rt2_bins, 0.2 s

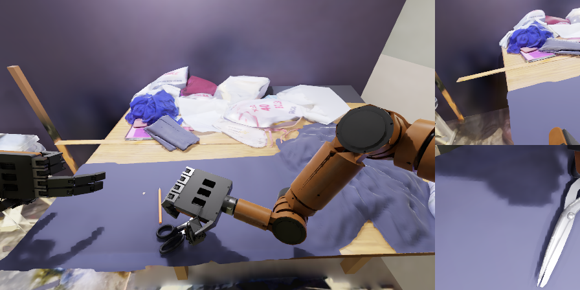R 425 102 64, 2 15 -99, -87 -49 -9, 55, tips -95 -73 149, -106 -128 153, -83 -147 152, -37 -90 43, -19 -109 35. L 545 512 129, 78 1 -63, 32 -86 39, 151, tips -94 46 167, -184 208 114, -160 232 110, -37 91 42, -18 109 35. Base. Camera 92 0 600, 80 -1 -60, -1 -100 0

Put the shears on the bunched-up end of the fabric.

0 131 128 123 129 128 128 165 128 128 128 128 128 128 128 128 128 128 128 128 128 128 128 128 128 128 128 128 128 0 128 128 128 128 128 128 128 128 128 128 128 128 128 128 128 128 128 128
